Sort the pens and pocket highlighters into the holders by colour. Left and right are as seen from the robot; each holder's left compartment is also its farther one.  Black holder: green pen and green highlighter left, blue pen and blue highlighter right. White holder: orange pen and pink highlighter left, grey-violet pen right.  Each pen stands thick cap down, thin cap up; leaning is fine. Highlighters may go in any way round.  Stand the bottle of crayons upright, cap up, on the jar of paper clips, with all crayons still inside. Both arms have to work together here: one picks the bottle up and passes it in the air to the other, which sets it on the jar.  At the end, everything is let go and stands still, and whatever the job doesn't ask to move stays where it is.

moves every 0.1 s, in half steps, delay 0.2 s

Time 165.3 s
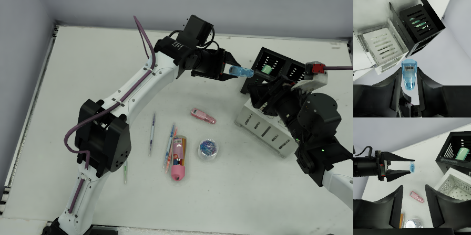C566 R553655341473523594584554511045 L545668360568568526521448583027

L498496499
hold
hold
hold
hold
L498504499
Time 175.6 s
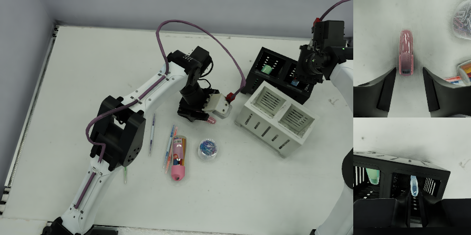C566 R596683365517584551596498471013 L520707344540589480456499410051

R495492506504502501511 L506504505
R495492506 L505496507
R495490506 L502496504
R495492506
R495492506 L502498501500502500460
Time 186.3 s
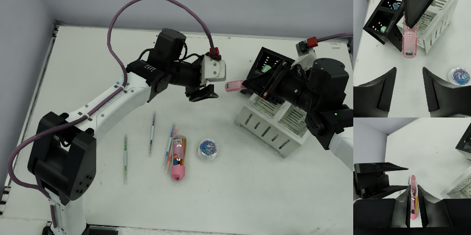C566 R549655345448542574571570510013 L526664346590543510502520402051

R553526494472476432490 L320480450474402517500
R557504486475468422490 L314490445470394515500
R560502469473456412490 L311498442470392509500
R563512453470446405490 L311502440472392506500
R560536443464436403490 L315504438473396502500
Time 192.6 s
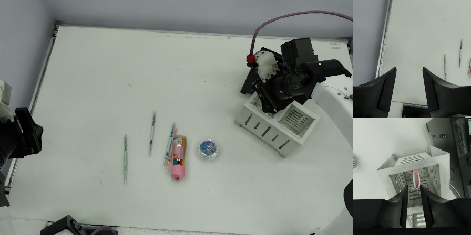C566 R567677340478592533578497562024 L417645308496557582600498506051

R415450491519444469500
R382498463517422462500
R364522449516410457500
R361540434517402452500
R364550431517398452500
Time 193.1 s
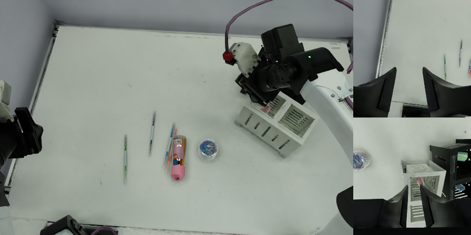C566 R549668337476591535551481584024 L417645308496557582600498506051

R365552432520396452500
R367552436522394453500
R367560436521394451500
R367574433518392448500
R372586430516392444500
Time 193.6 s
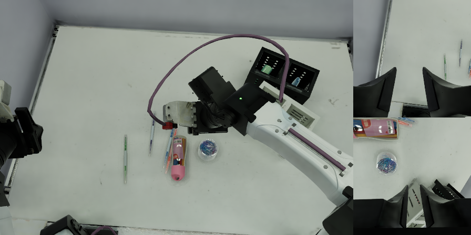C566 R520675320476593528482467593024 L417645308496557582600498506051

R371578431518390445500
R367564436521388451500
R367554436522386453500
R372554437519390454500
R376558435519394454500
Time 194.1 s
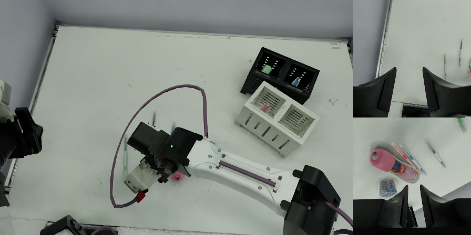C566 R493689304484596522420474554024 L417645308496557582600498506051

R388556445517408460500
R405552453517422465500
R431538468513444474500
R450528483511460483500
R477520494508476486500
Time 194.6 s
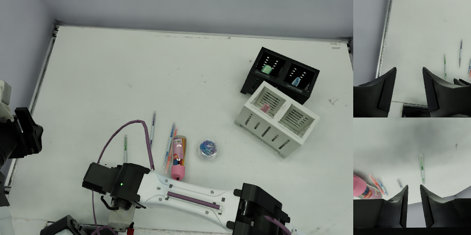C566 R468698293485596522401484502024 L417645308496557582600498506051

R494516498508486486500
R504516498506492487500
R505518497506494487500
R507522495506494487500
R507522495504496488500
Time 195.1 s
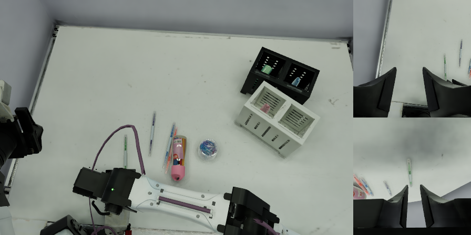C566 R464697292484596523401485494024 L417645308496557582600498506051

R507520495504496488500
R505512497502498491500
hold
R503496502
R500496503
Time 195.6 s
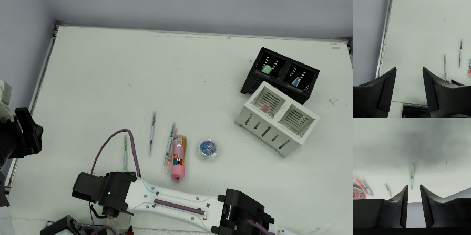C566 R465700292489596524401491491024 L417645308496557582600498506051

hold
hold
hold
hold
R499504504
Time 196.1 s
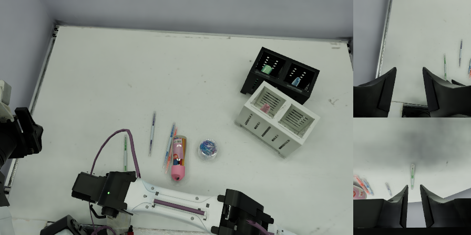C566 R465700292489596525401491491024 L417645308496557582600498506051

R499510504
R499528507500502497500
R500544510497502495500
R500556510498502493500
R501560511496502492500
R501546508498502493500
R497528510
R500514510
R504508508
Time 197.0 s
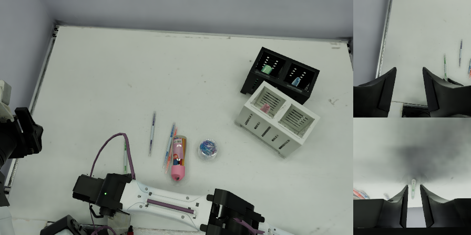C566 R464709292494597523400496491024 L417645308496557582600498506051

R505506509
R505506509
R505506509
R507506508
R505506507
R503506502
R503506500500500500476
R501506498500500500476
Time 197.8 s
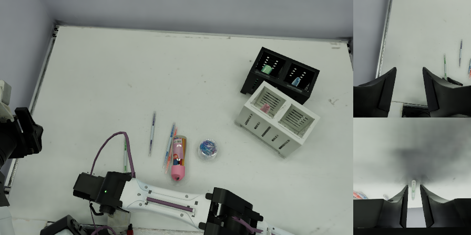C566 R464709293494597524400496492024 L417645308496557582600498506051

R500506497500500500485
R502506497498500499494
R502506497498500499494
R502506497498500499494
R502506497
R502504497
R502504497
R502504497
R504504498
R504504498
R504504498
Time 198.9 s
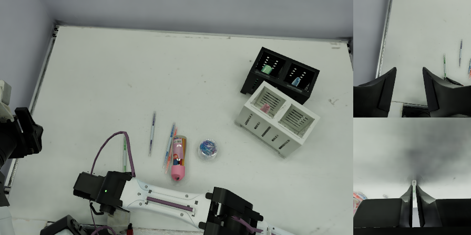C566 R464710293493597524400495492007 L417645308496557582600498506051

R504504498
R504504498
R504504498
R502504497
R502504497
R504504498
R503494500500500500494
R502484501
R503454510503506510494
R498424519505510519494
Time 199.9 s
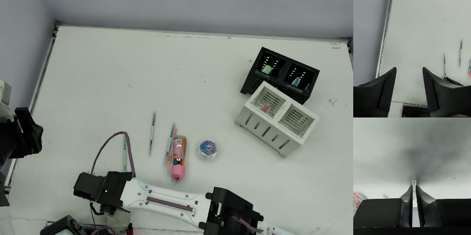C566 R464710293493597524400495492006 L417645308496557582600498506051

R509386543506534538494
R514350570508556555494
R534322598511582570494
R549306615514598580494
R571314617510608581494
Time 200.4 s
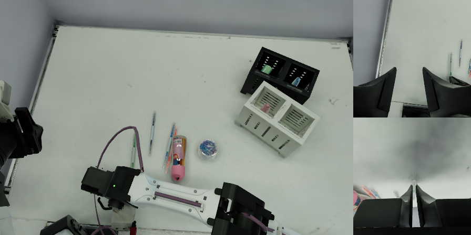C566 R472702299490596525401487510006 L417645308496557582600498506051

R579326616508614580494
R582338613507614582494
R586344611507614582494
R590346609508612583494
R590338609509610586494
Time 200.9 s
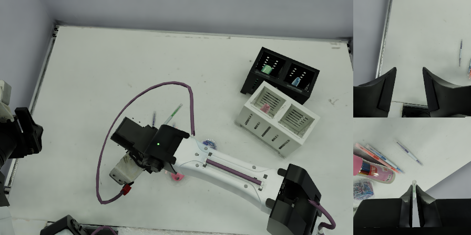C566 R492680318477589538438456565006 L417645308496557582600498506051

R590334609512608588494
R590334609513606590494
R587328609518604593494
R582316613523602597494
R577298619531596603494
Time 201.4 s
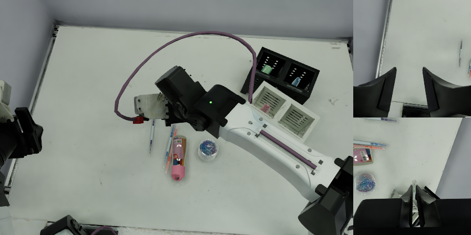C566 R513664337477581554509447584006 L417645308496557582600498506051

R576284624535592607494
R579282623543582608494
R580286622545574607494
R587316612546562597494
R596334601547552588494
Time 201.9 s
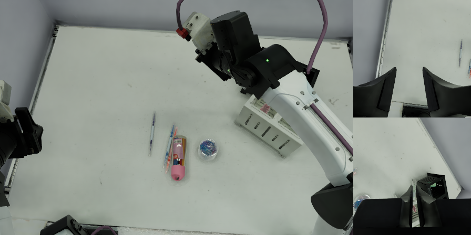C566 R532644359480564574574461554006 L417645308496557582600498506051

R606368589546544574494
R616390576544538563494
R610418554537530547494
R596430543536524536494
R567434528531518525494
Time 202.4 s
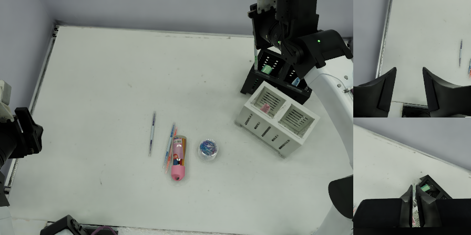C566 R557640374487552585596486523006 L417645308496557582600498506051

R546432516528514517494
R517414511528508512494
R504400511531504512494
R500394510533504510494
R497396510533502510494
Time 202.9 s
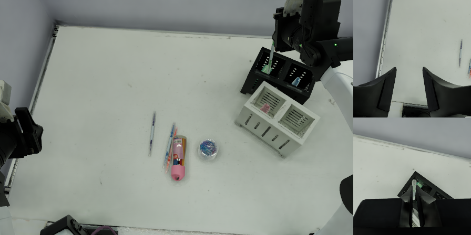C566 R567647376492553584599492515006 L417645308496557582600498506051

R500398510531504509494
R500400510531504509494
R500406510529504508494
R500424510523502506494
R501452511516502502494
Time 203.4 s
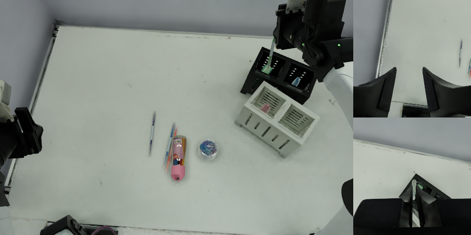C566 R567640376491547588599494514006 L417645308496557582600499506051

R500480510507500501494
R501498508
R501504506
R499508504
R500510503
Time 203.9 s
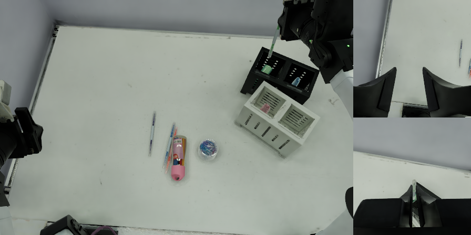C566 R567633377490539591599495513006 L417645308496557582600498506051

R500514503
R500516503
R500516503
R500516503
R502512501
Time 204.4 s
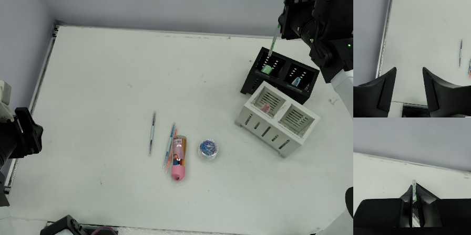C566 R567632377490539592599495513006 L417645308496557582600498506051

R502508501
R501504498
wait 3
R498492509509500502494
R495480519520500503494
R495512519520500503494
R494550513516500502494
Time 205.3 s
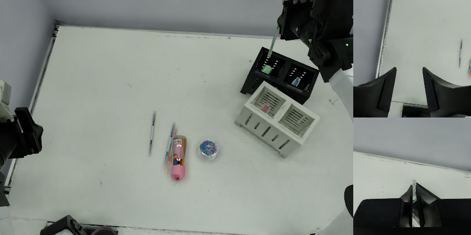C566 R567632378490538592599495513006 L417645308496557582600499506051

R496592502507500501494
R497592495506500502494
R496576492510498503494
R496566492510498503494
R495548493510498503494
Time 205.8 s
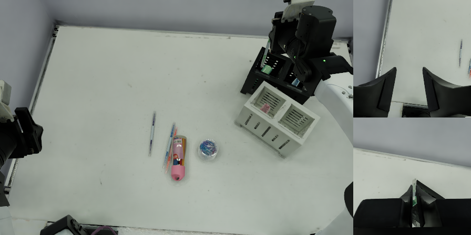C566 R567654379490540591599495513006 L417645308496557582600499506051

R497536495510500503494
R495534496509500502494
R498544493504500501494
R497544490500500500494
R497548488494500501494
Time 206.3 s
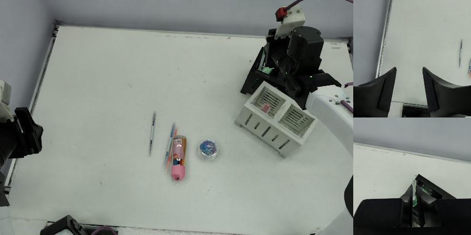C566 R567663378490538592599495513006 L417645308496557582600499506051

R497548485491500498494
R500548484490500500494
R500548484488500499517
R500548484488500499517
R498548483488498499515
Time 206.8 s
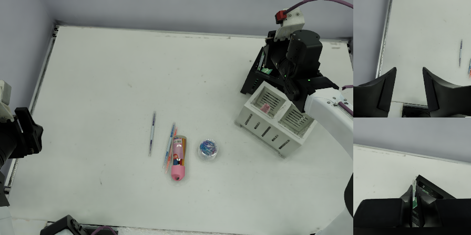C566 R566663379490536593599495513007 L417645308496557582600499506051

R498544483490500500500
R498542483491500498500
R497532488493500499500
R499514494
hold
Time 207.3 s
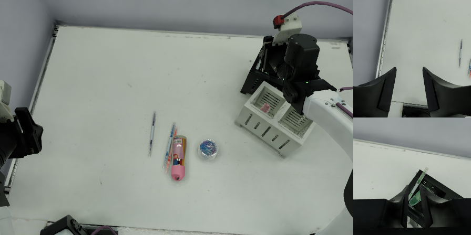C566 R567669377490540591599495513022 L417645308496557582600499506051

hold
hold
hold
R499496502
R499496502
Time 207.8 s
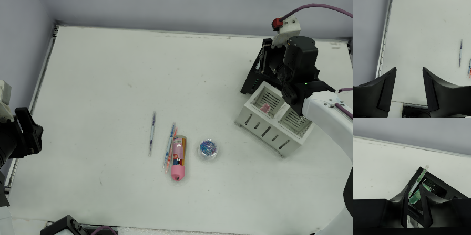C566 R567669376490541591599495513022 L417645308496557582600499506051

R499496502
R499496502
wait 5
R498516480484490488500
R495538461469480475500
R483514456465466457500
R472474465469452445500
R445440472480438435500
R425438469484430426500
R405490440479420417500
R394534419474416411500
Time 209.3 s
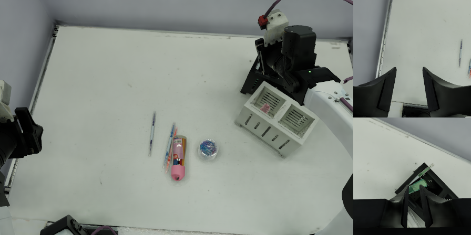C566 R562663372484554582589472536022 L417645308496557582600499506051

R387566401474410408500
R387570398476408407500
R388562404482402410500
R388556406485400412500
R389554408489396414500
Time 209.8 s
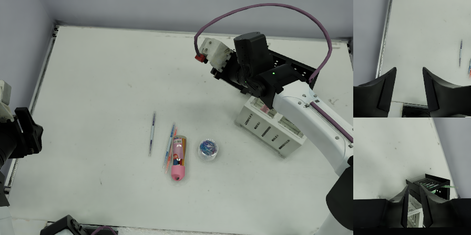C566 R537672356475574562536448577022 L417645308496557582600499506051

R394552406489394417500
R397554401490390419500
R400556398491388421500
R406560393490386423500
R409562390488384424500
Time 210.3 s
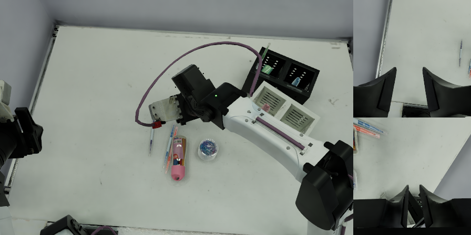C566 R512683338478588541459453578022 L417645308496557582600499506051

R415560392489388430506
R418560394488392434506
R431550410491408444500
R439540426492420453500
R457524451495442468500
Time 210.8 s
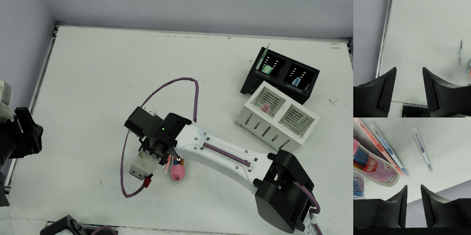C566 R490696319489596526408480534027 L417645308496557582600499506051

R470510471497458478500
R492500484498474483500
R505494491498482486500
R511496489497488488500
R514496488497490488500
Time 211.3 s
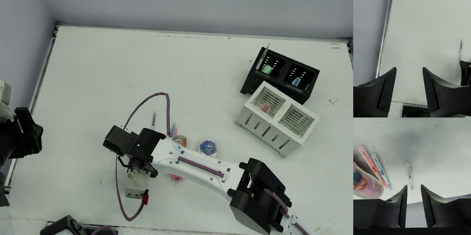C566 R481700315491597523401488512027 L417645308496557582600499506051

R514498488497492488500
R514498488497492488500
R513496490497494490500
R510498490497496490500
R508500493498498493500
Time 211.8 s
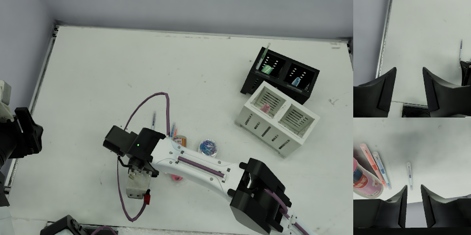C566 R481700314493597523401491508027 L417645308496557582600499506051

R505500497
R504504498
R503504500
R502504501
hold
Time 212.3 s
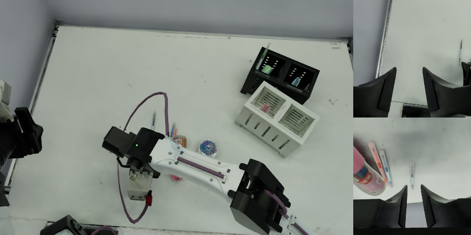C566 R482699313496597522400494507027 L417645308496557582600499506051

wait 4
R500510503
R500516503
R502532504498500496500
R505548507496502492500
R507558508495502491500
R505554509496502492500
R500528513
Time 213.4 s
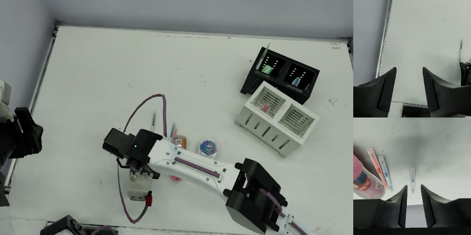C566 R483706313500598520400498507027 L417645308496557582600499506051

R493506515
R496506512
R496504512
R497504510
R498504509
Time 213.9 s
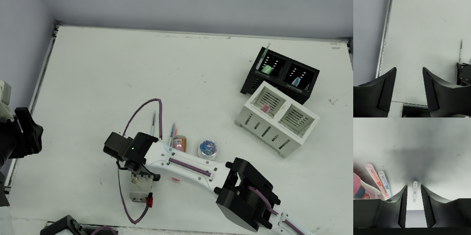C566 R483710313501598520400500507027 L417645308496557582600499506051

R498504509
R498504509
R498504509
R499504504
R502504501496500499473
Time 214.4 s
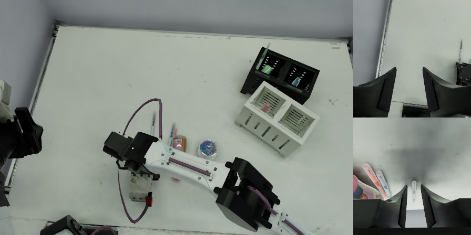C566 R482710314501598520400499507027 L417645308496557582600499506051

R503504500497500498472
R505504497497500498482
R508502493498500496494
R509504492497500495494
R508504493498500496494
